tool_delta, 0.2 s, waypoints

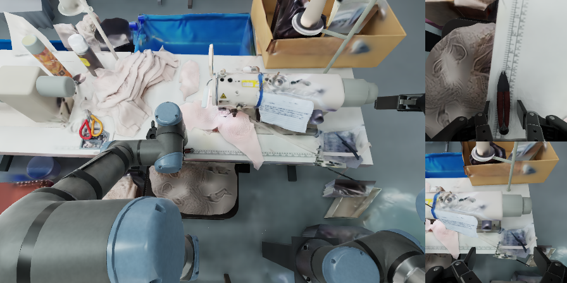R 424 484 285, 2 87 48, 100 0 -3, 88. L -133 895 318, 0 100 0, -11 0 99, 44. Camera 911, -1 93 37, 100 1 0

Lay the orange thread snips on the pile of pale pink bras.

L500500500501500500461
